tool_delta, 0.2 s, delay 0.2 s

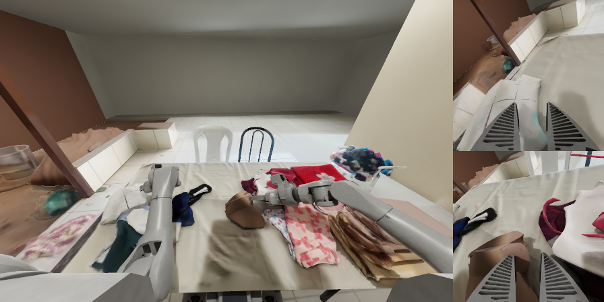R 149 577 493, -56 67 50, 82 36 44, 46. L -461 561 550, -69 60 40, 69 40 60, 53. Base. Camera 634, 0 50 87, 100 0 0

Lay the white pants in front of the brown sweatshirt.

R497505513500501500499 L494506512500500500499 B500500500
